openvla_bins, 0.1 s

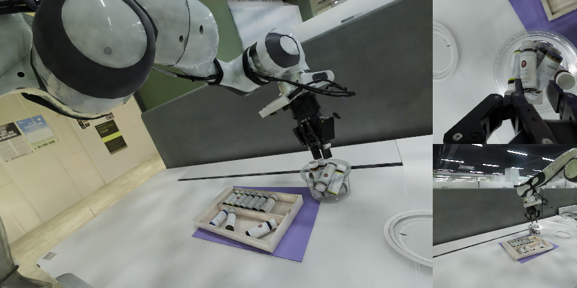R 278 27 555, 32 95 -5, -21 12 97, 30. Camera 374, -38 -89 -24

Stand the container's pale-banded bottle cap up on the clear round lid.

129 132 128 128 128 127 92
